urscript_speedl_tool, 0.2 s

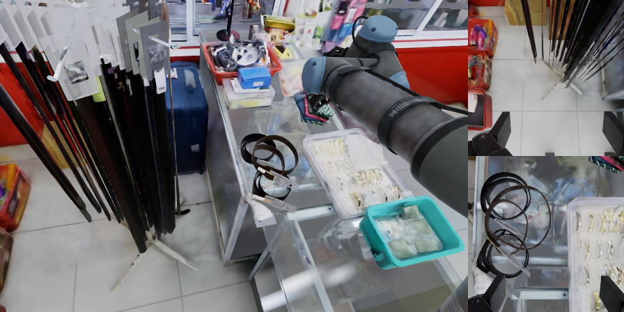R 368 587 665, 2 98 19, 96 -7 25, 87. L -420 360 194, -10 88 47, 97 -2 24, 87. Camera 972, 9 79 61, 99 -12 0

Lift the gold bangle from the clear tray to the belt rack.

speedl(in_tool([-0.011, 0.220, 0.428, 0.08, -0.30, 0.00]), a=5) # right
rq_move(1) # right
speedl(in_tool([0.000, 0.000, 0.000, 0.00, 0.00, 0.00]), a=5) # left
rq_move(2) # left
